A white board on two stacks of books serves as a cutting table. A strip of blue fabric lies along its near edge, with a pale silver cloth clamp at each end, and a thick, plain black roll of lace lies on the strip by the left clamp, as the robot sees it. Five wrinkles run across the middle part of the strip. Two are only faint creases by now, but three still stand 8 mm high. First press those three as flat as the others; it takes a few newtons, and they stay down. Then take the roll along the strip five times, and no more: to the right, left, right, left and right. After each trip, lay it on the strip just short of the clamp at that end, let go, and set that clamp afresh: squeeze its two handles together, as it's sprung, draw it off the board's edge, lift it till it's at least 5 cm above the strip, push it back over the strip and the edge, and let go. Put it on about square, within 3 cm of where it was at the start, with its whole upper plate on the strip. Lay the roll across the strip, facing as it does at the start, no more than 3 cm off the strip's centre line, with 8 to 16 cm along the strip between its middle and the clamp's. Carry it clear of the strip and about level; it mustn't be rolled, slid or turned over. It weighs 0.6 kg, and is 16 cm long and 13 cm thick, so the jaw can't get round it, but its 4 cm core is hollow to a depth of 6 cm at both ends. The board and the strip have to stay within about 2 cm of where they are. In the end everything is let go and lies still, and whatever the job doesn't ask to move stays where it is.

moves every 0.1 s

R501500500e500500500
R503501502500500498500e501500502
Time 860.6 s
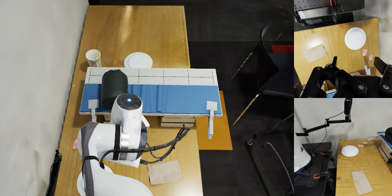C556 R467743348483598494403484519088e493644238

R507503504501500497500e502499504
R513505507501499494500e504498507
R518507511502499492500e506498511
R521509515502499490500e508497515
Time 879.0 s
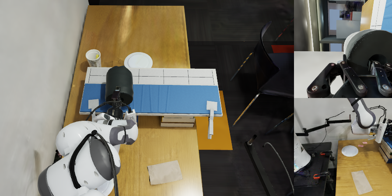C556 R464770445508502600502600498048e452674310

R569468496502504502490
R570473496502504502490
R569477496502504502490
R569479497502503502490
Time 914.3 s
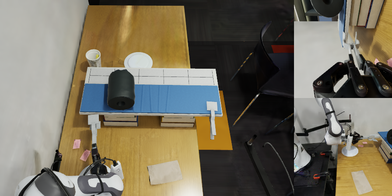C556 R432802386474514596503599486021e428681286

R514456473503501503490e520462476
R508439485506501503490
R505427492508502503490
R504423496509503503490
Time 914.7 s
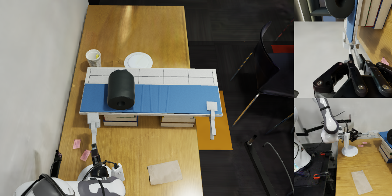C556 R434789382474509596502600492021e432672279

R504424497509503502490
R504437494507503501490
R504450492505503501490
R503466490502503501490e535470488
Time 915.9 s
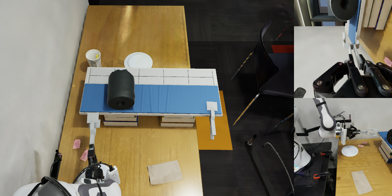C556 R433788378481512597501599488021e435667276

R497565516497501502490
R498546515
R499528512
R500511509
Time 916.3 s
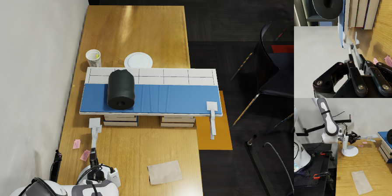C556 R432802381481514597502599486021e425680280

R501500507
R501496505
R502496504
R502496502
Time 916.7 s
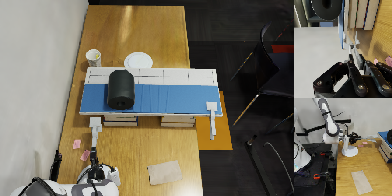C556 R432803383482514597500599486021e425682280

R501497500
R499497498
R498498498
R499498498
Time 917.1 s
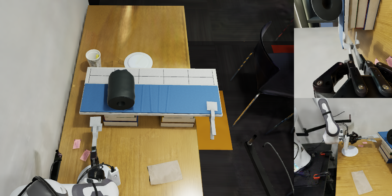C556 R432802383482513597499599486021e425682281

R500498498
R501498498
R501499498
R501499498
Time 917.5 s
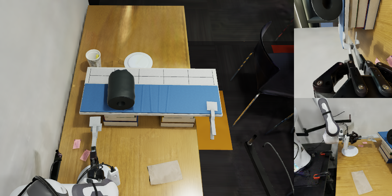C556 R432802383482513597499599486021e425681281

hold
hold
hold
hold
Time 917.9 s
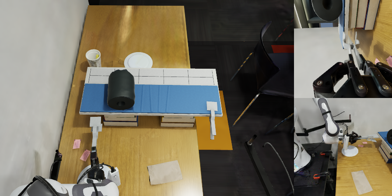C556 R432802382482513597499599486021e425681281

hold
R496501510
R493502521
R490503534
R488505545
R489511552503500498490
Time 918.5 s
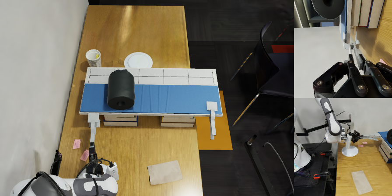C556 R429800389481512597497599488021e426681284

R490516556505500497490
R492523554506500497490
R493528551507499496490
R494528543507499497490
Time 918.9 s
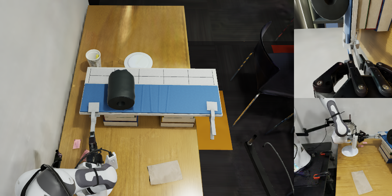C556 R428801402482506598497600493021e426687291

R495525537508499497490
R496518525506499497540
R498513516504499498540
R498508508502499498540
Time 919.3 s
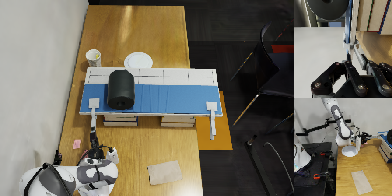C556 R428805410481501598499600499036e424696295

R498503504502500499540
R498502503501500499538
R498502501501500499529
R499502495497500498520
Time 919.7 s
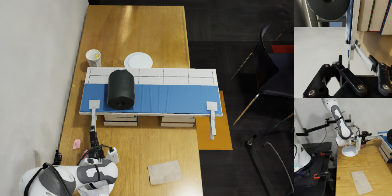C556 R428804410481500598499600499071e424696295

R500502489494500498511
R502502478490500497500
R503501468488500496500
R504497460488499497500
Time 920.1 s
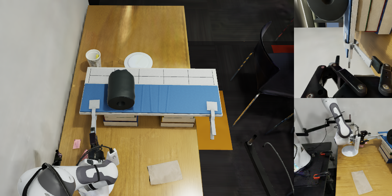C556 R429804406482506598500600494078e425691293

R505492455490499497500
R519484468493501497500
R532477482496502498500
R546468503500506498500
